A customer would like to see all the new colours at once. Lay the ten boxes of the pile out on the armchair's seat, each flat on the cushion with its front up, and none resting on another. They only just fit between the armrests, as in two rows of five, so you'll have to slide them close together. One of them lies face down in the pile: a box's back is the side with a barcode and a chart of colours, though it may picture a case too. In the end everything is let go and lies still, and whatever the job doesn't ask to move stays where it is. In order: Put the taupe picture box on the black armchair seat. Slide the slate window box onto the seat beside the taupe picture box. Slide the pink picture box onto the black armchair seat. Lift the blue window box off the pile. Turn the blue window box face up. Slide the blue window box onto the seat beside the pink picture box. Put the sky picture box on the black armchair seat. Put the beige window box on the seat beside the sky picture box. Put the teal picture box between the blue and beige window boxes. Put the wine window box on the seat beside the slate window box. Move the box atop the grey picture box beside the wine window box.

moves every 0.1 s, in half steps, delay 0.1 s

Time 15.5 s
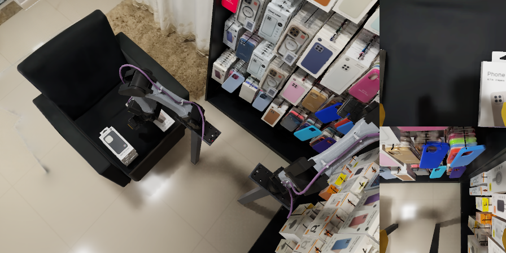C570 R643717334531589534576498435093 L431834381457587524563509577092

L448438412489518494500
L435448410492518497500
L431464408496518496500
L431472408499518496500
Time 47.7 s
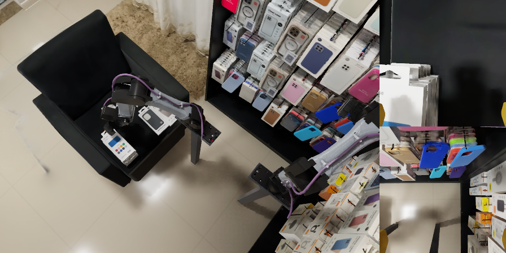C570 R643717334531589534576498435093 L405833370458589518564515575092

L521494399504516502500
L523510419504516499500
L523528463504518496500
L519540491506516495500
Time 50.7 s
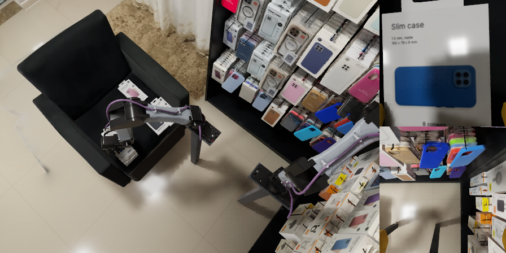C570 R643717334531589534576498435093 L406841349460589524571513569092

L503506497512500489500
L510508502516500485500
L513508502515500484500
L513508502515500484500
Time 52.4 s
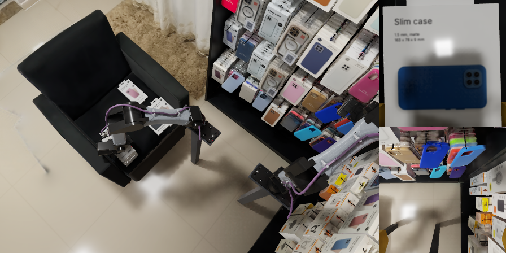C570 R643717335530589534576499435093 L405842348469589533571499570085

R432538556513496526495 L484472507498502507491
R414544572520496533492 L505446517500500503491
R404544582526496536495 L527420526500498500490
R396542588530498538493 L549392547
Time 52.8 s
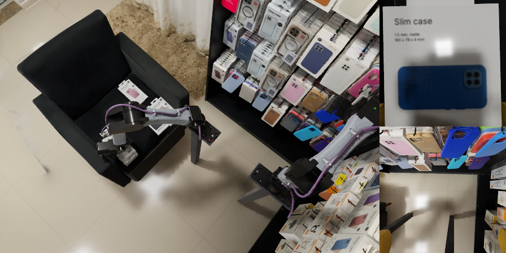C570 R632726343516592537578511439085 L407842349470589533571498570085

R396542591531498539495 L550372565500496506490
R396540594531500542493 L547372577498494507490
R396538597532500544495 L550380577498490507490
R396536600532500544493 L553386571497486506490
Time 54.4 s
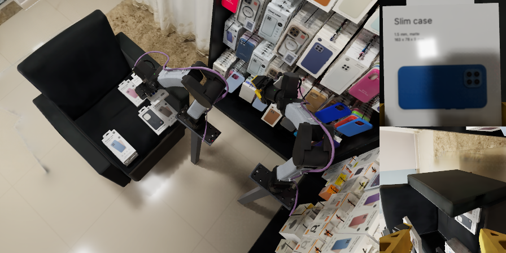C570 R567766395446554564541584464053 L454784403472589535574497567085

R390504602538496541500 L574472576500470506490
R392496604538498538500 L562470587504470510490
R394482612543500537500 L553470595507470513490
R394472615546502534500 L553476598509470513490
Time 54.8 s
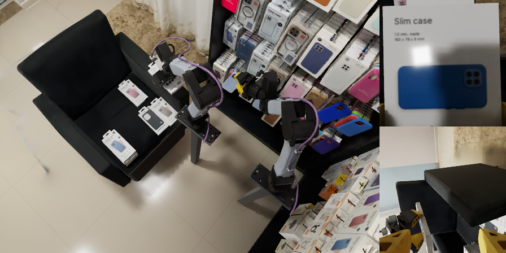C570 R550777407436540566527592471053 L472784418476592531575497567085

R397474612544504533500 L555478597509470513490
R399484605540506531500 L546476588509472513490
R402492600537506531500 L540474583512474513490
R412494587532506528500 L522476562512476513490
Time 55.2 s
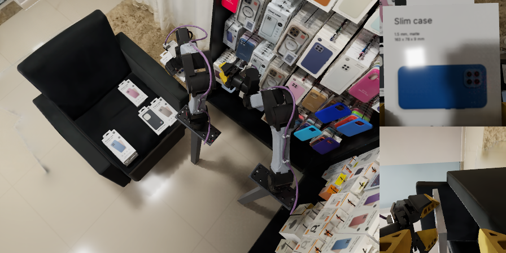C570 R533779424431520570514598486053 L486784433475592529573498569085

R424496574527506526500 L508476544509478513490
R446492553522506521500 L493478525509480513490
R462492541518506516500 L484476515509484513490
R479492522514506512500 L484476509509486513490
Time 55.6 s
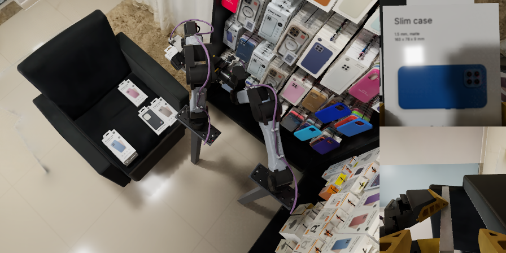C570 R521782435430506571504600495053 L490784439473592528569498572085

R490492512511504509500 L484476509509488513490
R494494505508504506500 L484476509509490513490
R493494504507502504500 L484476509509490513490
R493496504507502504500 L485478511508492512490
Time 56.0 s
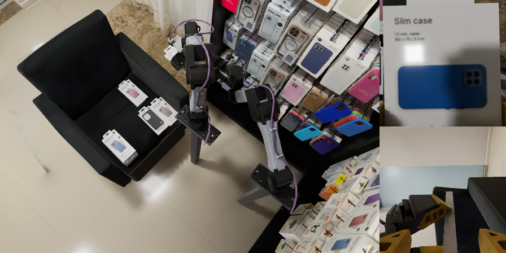C570 R520781437431503572501600497053 L490784439471592528568499574085

R493496504507502504500 L488478511508494509490
R493498501507502504500 L491482511507496507490
R493500498 L496486507506498503490
R496498498 L498490504
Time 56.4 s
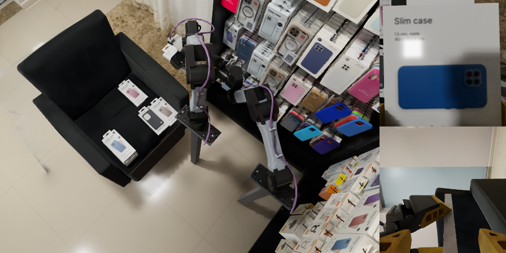C570 R519781437431500573499600500053 L488783439467590528565500576085

R500496500 L498492504
R503496503 L500492506
L500494503
L500498503
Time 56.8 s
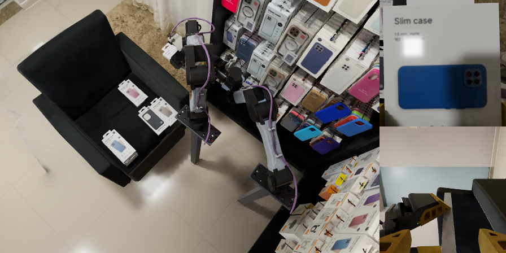C570 R518781437432498573499600501053 L488782440466589529565500576085

R503504500
R503504500
R503504500
R503504500
R503504500
hold
R503504500
hold
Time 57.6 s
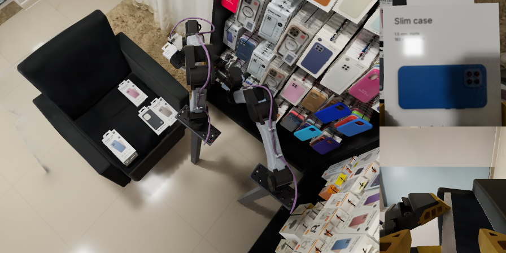C570 R518780437432498573499600501053 L488781440466589530565499576085

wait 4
R482504489499496499500
R464502482499492499500
R442502470499488499500
R418504456499484499500
R411504452499482499500
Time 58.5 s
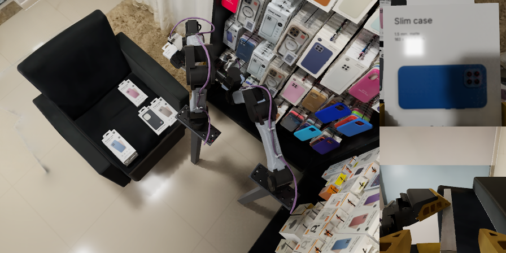C570 R515780436430498571499600501053 L488781440467589530565499576085

R418504453499484499500
R443502465499488499500
R463504477499492499500
R481504488
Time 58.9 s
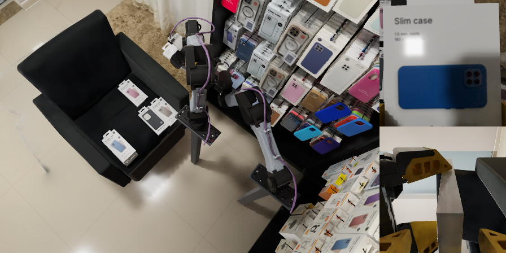C570 R503780429424498565498600501053 L488781440467589530565499576085

R489504491
R490504493
R490504493
R490504493
R490504493
R490504493
R492504494
R493504496
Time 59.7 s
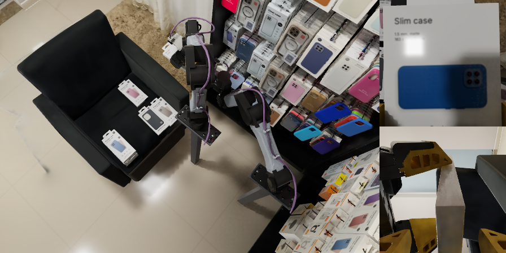C570 R502780428424498565498600501053 L488781440467589530565499576085

R499502499
hold
hold
hold
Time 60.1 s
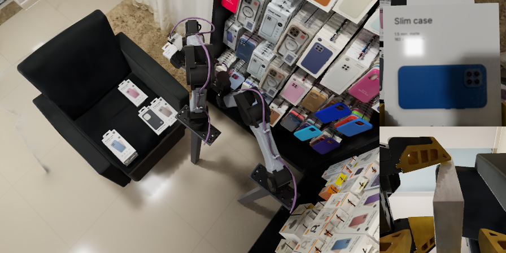C570 R501781428423499564499600501053 L488781440467589530565499576085

hold
hold
hold
hold
R500498500501500499460
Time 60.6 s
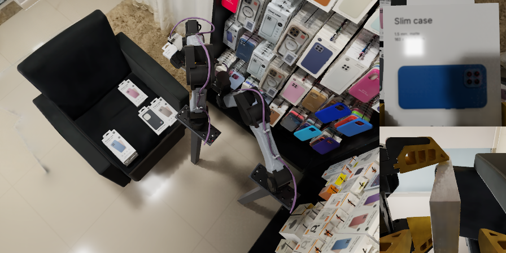C570 R501781428423499564499600500053 L488781440467589530565499576085

R501498501501500499460
R501498501501502499473
R501496501501502501491
R501496501501500501492 L501500499500500500514
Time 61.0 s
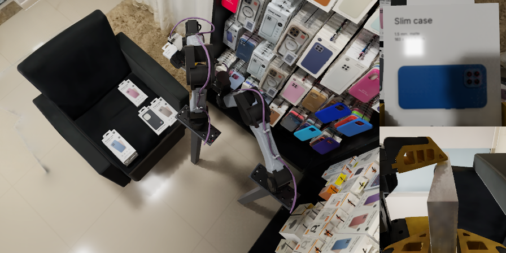C570 R501781428423500564500600500015 L488781440467589530565499576085

R500496500501500501492 L500500500500500500509
R500496500 L499500499500500500507
R500496500
R501496499
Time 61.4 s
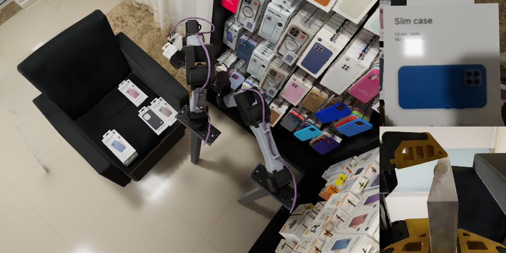C570 R501781428423500564500600500015 L488781440467589530565499576092

R500496500
R500496500 L501480504507500502500
R500496500 L500460508515500502500
R500496500517500486490 L500438511521500502500
R500496500535502473490 L497430511524500502500
R500496500566502447490 L498446507518500502500
R500496500587504427490 L498464504513500502500
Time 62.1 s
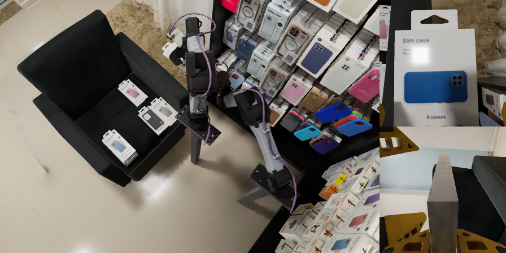C570 R501781428423500564507599508015 L488772442466585541565491575092

R500496500609504409490 L499484501506500500500
R500496500620504399490 L500494500
R500494500627504395490
R500494500630504393490
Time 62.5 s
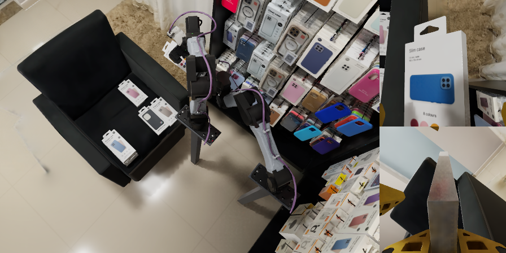C570 R501782428423500564543574551015 L488769443466583544566488575092

R500494500633504390490 L499502499
R500494500634504389490 L499504499499500501500
R499494499634504389490 L499512499496500501500
R499494499633504390490 L500520497493500501500
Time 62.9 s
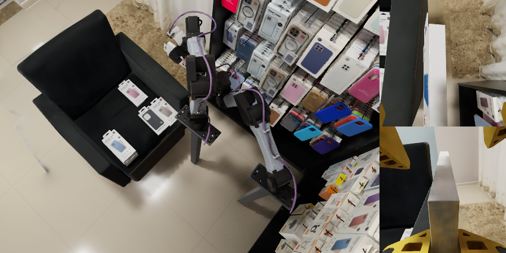C570 R502782428424500565565503576015 L488769443466583544566488575092

R499494499633504390490 L499528496492500500500
R499494499633504390490 L499536496489500500500
R499494499628504394490 L499542493486500500500
R499494499622504400490 L500548494483500499500
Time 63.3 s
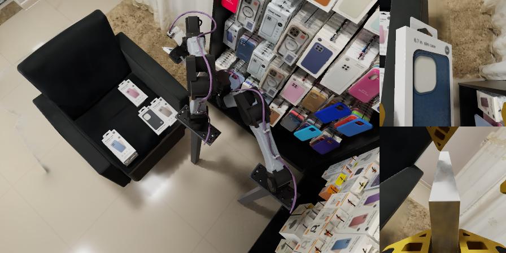C570 R502782428424500565546429554015 L488769442466583543566489575092

R499494499603504414490 L500544494486500500500
R499494499587504429490 L500540494486500500500
R499494499558502454490 L500532494489500500500
R499494499535502473490 L500528494490500501500
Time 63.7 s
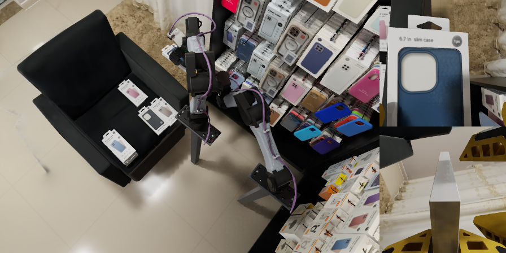C570 R502782429424500565509401511015 L488773442466585539566492575092

R499494499517500486490 L499524496492500500500
R499494499510500493490 L499524496492500500500
R499494499506500497490 L499524496492500500500
R499494499 L500524494492500500500
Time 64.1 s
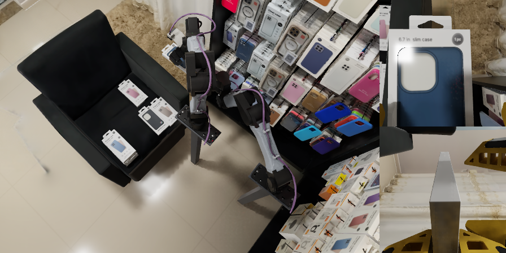C570 R502782429424500565501400501015 L488774442466586539566492575092

R499494499 L499518496494500500500
R499494499 L500510497
R499492499 L500504497
R499494499 L501504499
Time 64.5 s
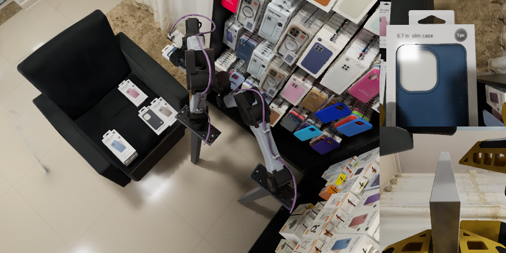C570 R502782428424500565500400500015 L488776442466587537566494575092

R499494499
R497494500
R497494500
R499496501
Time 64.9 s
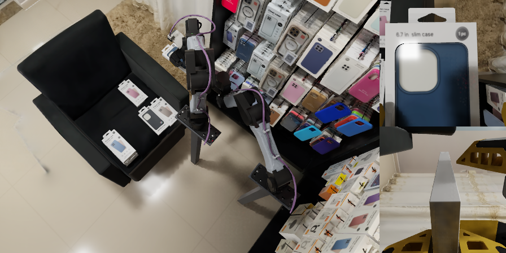C570 R502782428424500565500400500015 L488776441466587536566494575092

R499496501
R499496501
R499496501
R500496500
R500496500
R500496500
R500496500
hold
R500496500
R500496500
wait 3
R500498500 L496504496
R500500500 L493506490497500500500
L492508488
L493506490
L493504493
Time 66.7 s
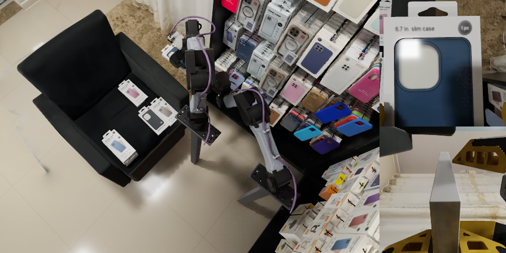C570 R502781428424499565500400500015 L488778440466587535566495575092

L494498497
R503498503 L496496498
R503498503 L497494500
R503498503 L497494500
R503498503 L497494500
R503498503 L497494500
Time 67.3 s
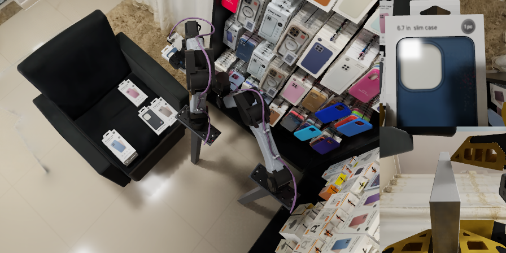C570 R502782428424500565500400500015 L488779439466587535566496575092

R503498503 L500494500
L501494501
L501494501
L500496500
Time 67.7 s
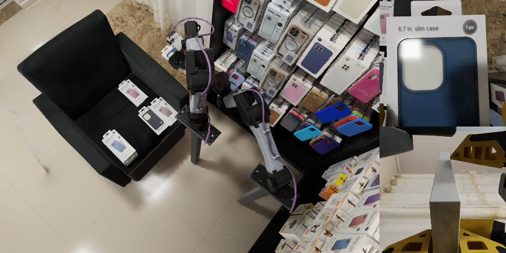C570 R502782428424500565500400500015 L487779439466588535566496575092

L500496500
L501496501
L501494504
L501496504
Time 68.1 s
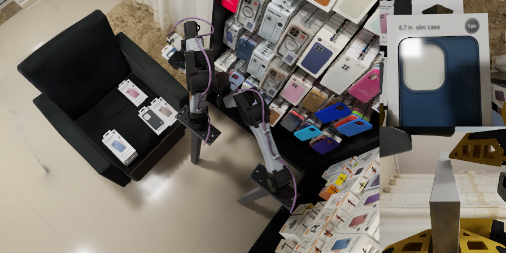C570 R502781428424499565501400499015 L487778439466588535566496575092

L501496504
L501496504
L500496503
L500498503
L500498503
L501498501
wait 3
L500506500497500500500
R500500500 L500512497494500500500
L500518494494500500500
L500522494492500500500
L500522494492500500500
L500522494492500500500
L500522494492500500500
L500522494492500500500
L500520494493500498500
L500512497
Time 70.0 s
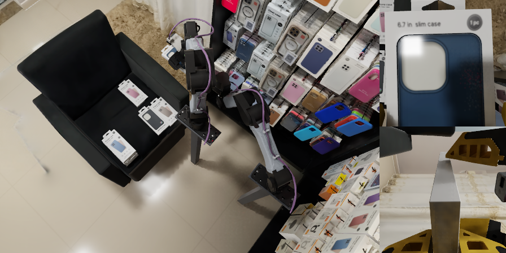C570 R502781428424499565501400499015 L487780439467588533566497575092

L500504497
hold
hold
hold
L500502500499500501484
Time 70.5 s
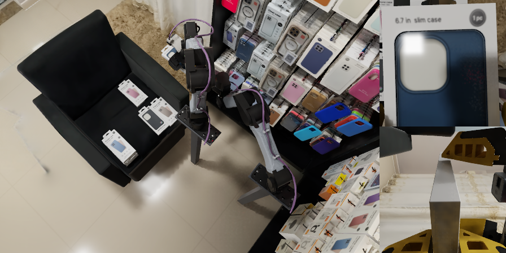C570 R502781428424499565501400499015 L487781438467589532566497575092

L500502500499500501484
R500500500500500500531 L499502499499500501490
R500500500500500500531 L499500499500500500491
R500500500500500500522 L500500500500500500491
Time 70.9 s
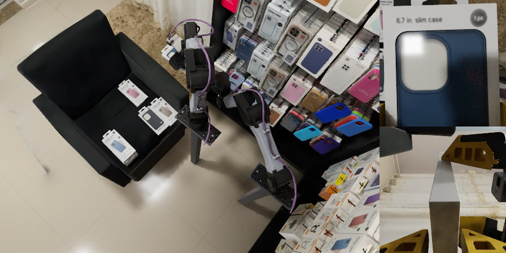C570 R502782428424499565501400500033 L487781438467589532566498575085

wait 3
R515500489
R526500478
R551500455499500499500 L488500487
R576490440499498496500 L474502475
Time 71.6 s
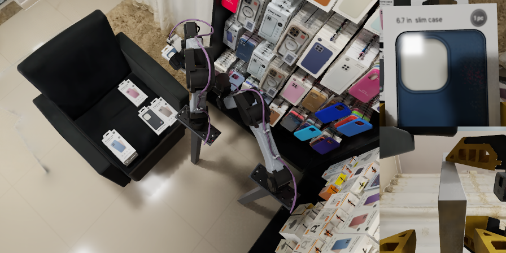C570 R503784426424501565500400502044 L487781438467589532566498575085

R601462444493498487500 L451506450499502501490
R613442452489498477500 L433502437
R606436458487496471500 L419494428506506503490
R591452459481492468500 L411490428510510505490
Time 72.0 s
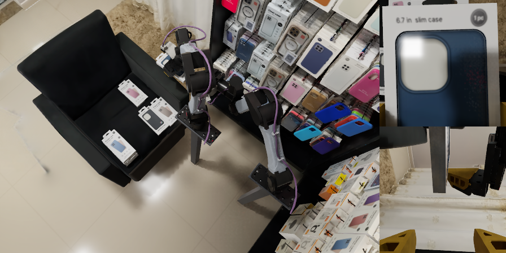C570 R519779419427511567493401508044 L479785429467591526564501577085

R561496457478490471500 L408494425510514505490
R544536453473488474500 L409496423508516503490
R523560457472488479500 L409498429508520503490
R511558462478490485500 L409498435508522506490
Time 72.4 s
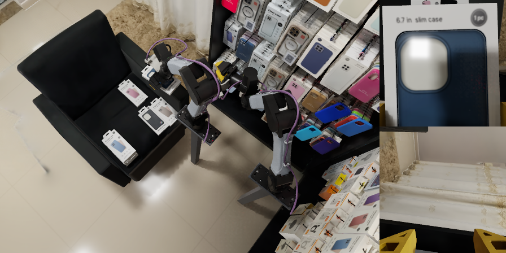C570 R530769417429520567484402511044 L462786412467591525562501579085

R504540469485492490500 L403508451511524506490
R502526473490492493500 L398520467511524506490
R502518476493492496500 L392540499513524502490
R501516477494492497500 L382542528514522503490
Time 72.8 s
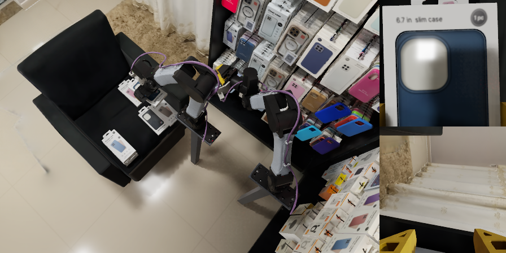C570 R531773415429527565479404517044 L447791399470592525563499578085

R502510482496494498500 L364534559522520509490
R500506489 L357532570524514511490
R502502496 L360536567522510509490
L368540563521508508490
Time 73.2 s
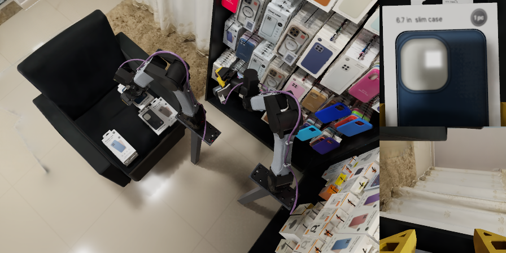C570 R531775413427529562478404519044 L429803403475592529567495574085

L373544558521506505490
L376548555520506504490
L379554552518506502490
L385558550517506498490
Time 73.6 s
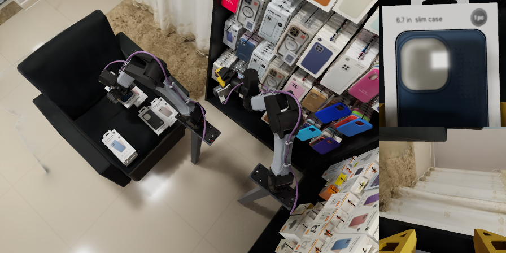C570 R531775413427529562478404518044 L410813410475590535568491573085

L421580535514504498490
L457604521512504495490
L496626507509504492490
L501634504507504496490
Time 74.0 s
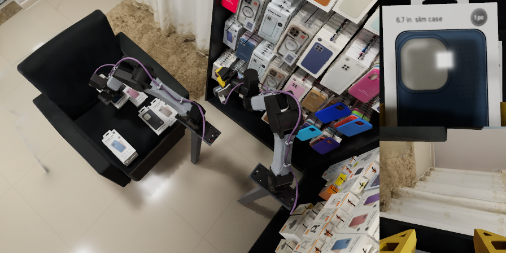C570 R531775413427529562478404518044 L397828414476589538568488573085

L496622507510504502490
L483606511511504509490
L470580517514502512490
L464562523514502512490
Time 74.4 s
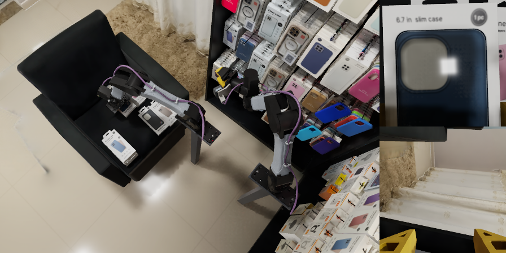C570 R531775413427529562478404518044 L401851412481591536567485572085

L462540524512502510490
L465528524511502509490
L474522522511502506490
L481524521510502505490
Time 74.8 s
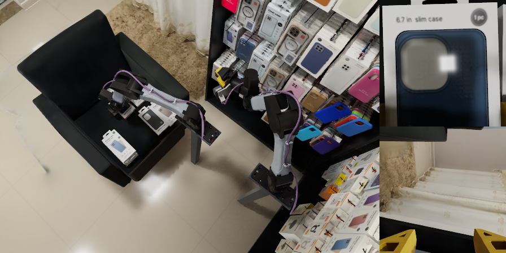C570 R531775413427529562478404518044 L398860414478590538568486572085

L489518518508502503490
L495510515508502500490
L495500515508502500490
L492496515508502503490
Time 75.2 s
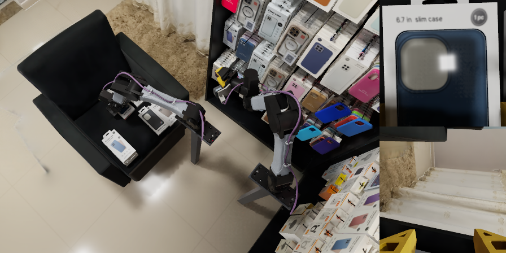C570 R531775413427529562478404518044 L397863414477590538568487572085

L494498514508502500490
L495498513508502500490
L495500513507502502490
L500500508
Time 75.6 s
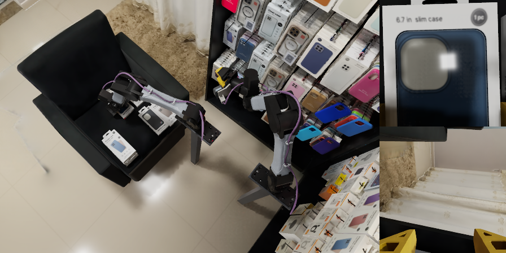C570 R531775413427529562478404518044 L396862415477589540569486571085

L501502504
hold
hold
hold
